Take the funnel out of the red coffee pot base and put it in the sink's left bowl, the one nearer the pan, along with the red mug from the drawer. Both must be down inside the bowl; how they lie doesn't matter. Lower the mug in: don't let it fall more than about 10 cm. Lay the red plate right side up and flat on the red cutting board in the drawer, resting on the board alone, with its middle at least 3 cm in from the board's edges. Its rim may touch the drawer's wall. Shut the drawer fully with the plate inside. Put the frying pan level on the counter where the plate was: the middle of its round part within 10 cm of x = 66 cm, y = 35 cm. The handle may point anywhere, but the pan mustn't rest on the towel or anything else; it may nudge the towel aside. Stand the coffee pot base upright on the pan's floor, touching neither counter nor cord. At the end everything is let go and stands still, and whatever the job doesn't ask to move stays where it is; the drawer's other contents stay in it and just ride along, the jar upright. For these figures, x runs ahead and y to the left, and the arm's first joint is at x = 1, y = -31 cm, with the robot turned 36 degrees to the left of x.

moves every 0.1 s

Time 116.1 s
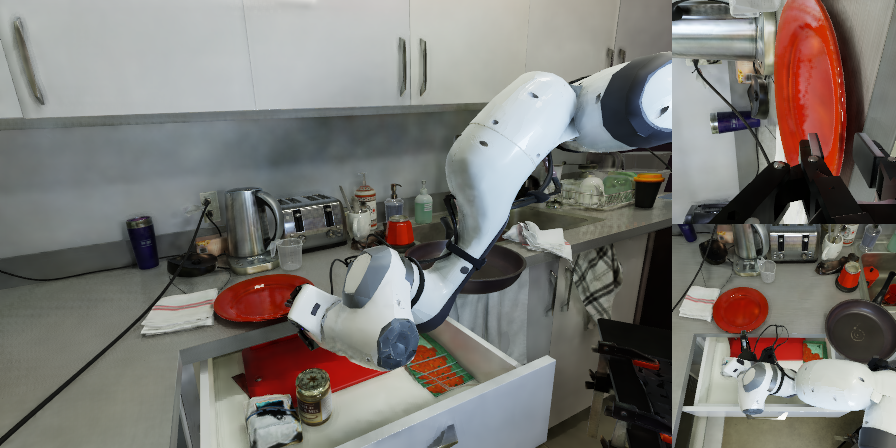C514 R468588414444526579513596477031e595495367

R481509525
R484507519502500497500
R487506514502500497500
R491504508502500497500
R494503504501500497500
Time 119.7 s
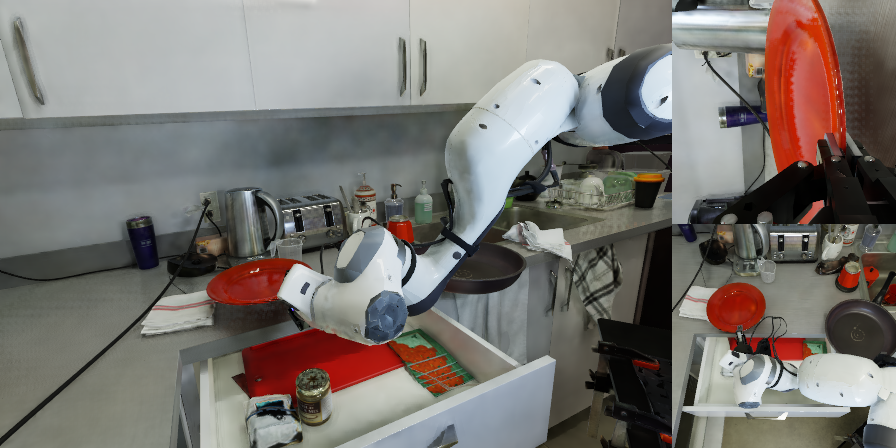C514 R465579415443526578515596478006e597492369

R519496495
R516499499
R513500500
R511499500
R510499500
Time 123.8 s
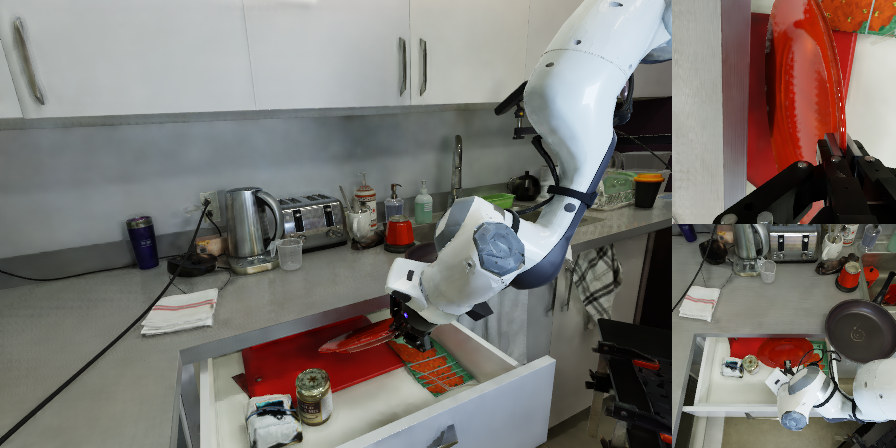C514 R523599402469572562535569437006e619466369

R456547538508497507494
R456546535510497508494
R458545530513497509494
R458544526514497509494
R460541521514497509494
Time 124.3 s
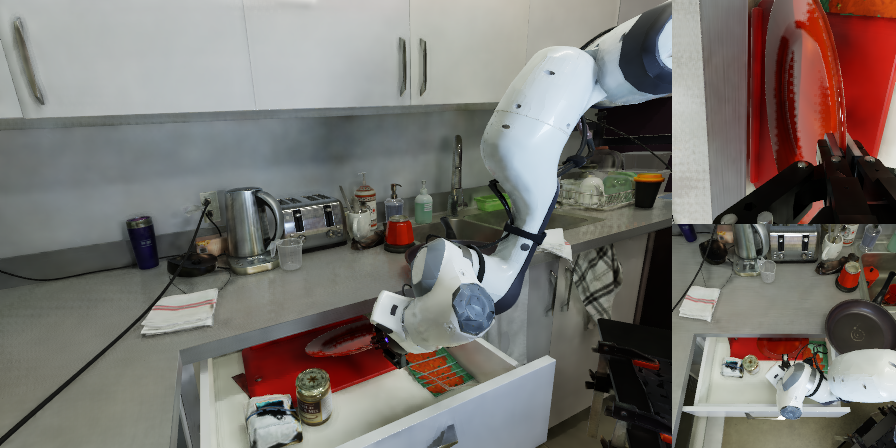C514 R514615416464561571529579447006e606480373

R462538518513498508494
R468530514509498506514
R473524511506498505510
R478515509504497504531
R483511507502497502521
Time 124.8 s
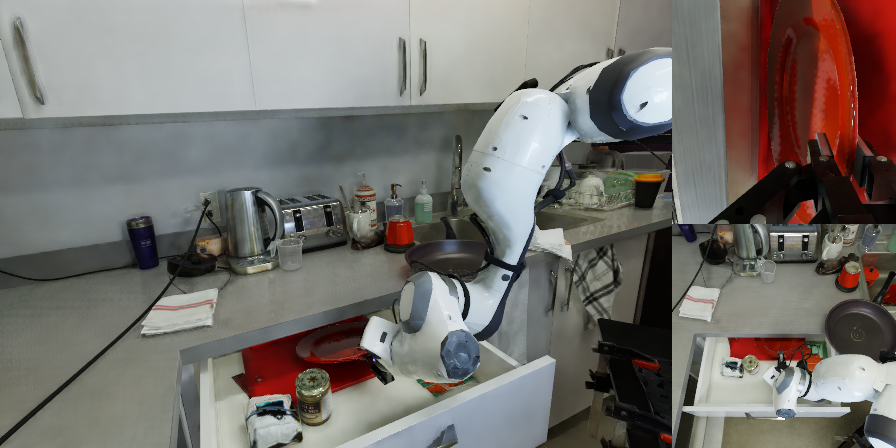C514 R507623421460551576525586455024e598492372

R487510505501498501539
R489509503500498501530
R489510502500498501540
R490510501500497500532
R491511500500497500522
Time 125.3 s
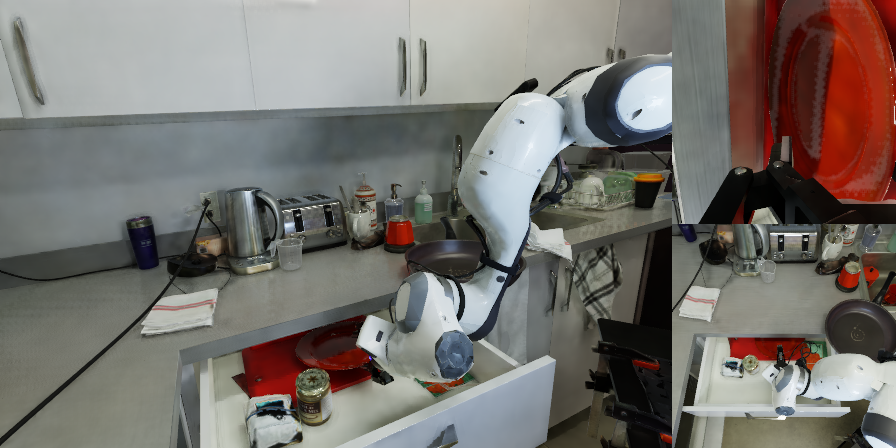C514 R506623423460550577524587456073e597494373

R493511499500497500512
R493511498
R494510498
R494509498
R494509498
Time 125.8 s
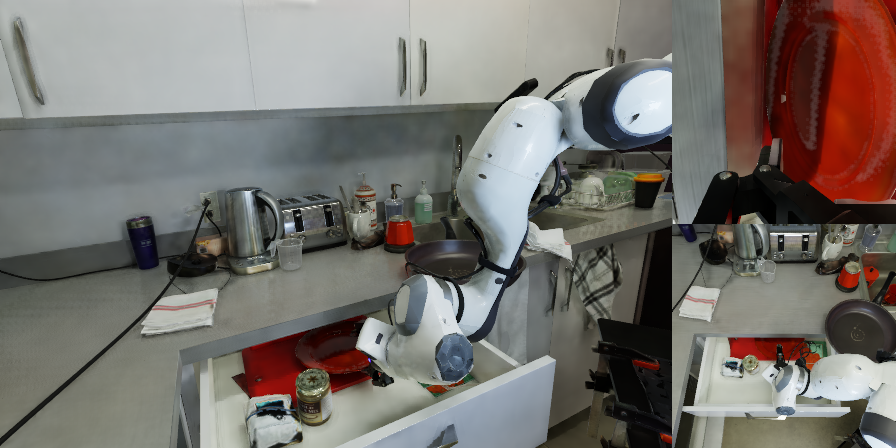C514 R505624423459550576525587457081e597495373

R496507498
R497504498
R498502499
hold
hold
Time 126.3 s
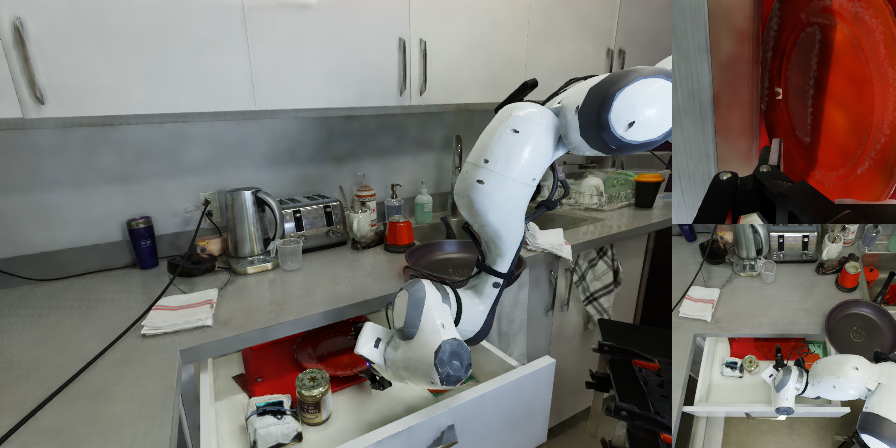C514 R503626423458549576525587457081e596496373

hold
R502500500
R502499500
hold
R502499499
